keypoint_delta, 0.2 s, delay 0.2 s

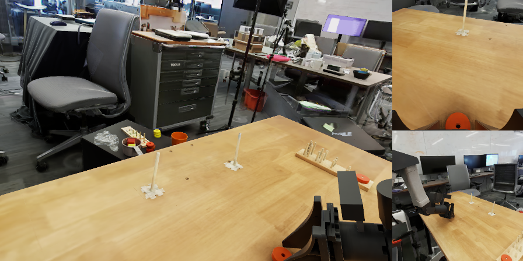R 213 371 301, -81 43 39, 43 0 90, 53. Camera 385, 6 43 90, 99 -13 0

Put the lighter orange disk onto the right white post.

R500500500512500525488500475
